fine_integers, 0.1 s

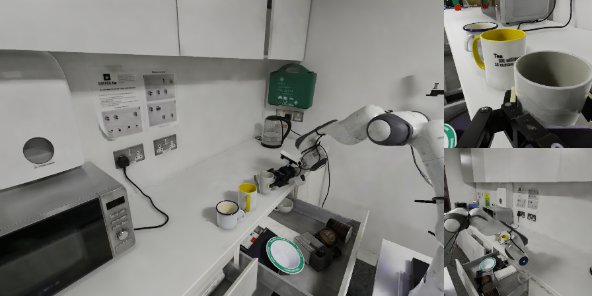R 670 -83 63, 46 87 -20, 88 -47 1, 68. Camera 247 775 612, 59 -72 -36, -78 -63 0
67015,-8328,6269,-17351,-10538,-14282,6812

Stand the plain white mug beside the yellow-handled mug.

66885,-8584,6253,-17367,-10614,-14346,2828
